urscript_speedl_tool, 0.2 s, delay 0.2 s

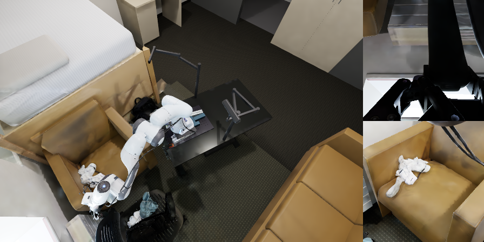R -589 1289 28, -44 81 -38, 66 1 -75, 50. Camera 1691, 0 86 50, 100 0 0

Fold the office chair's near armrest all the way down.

speedl(in_tool([0.156, 0.000, -0.056, 0.00, 0.48, -0.02]), a=5)
rq_move(227)
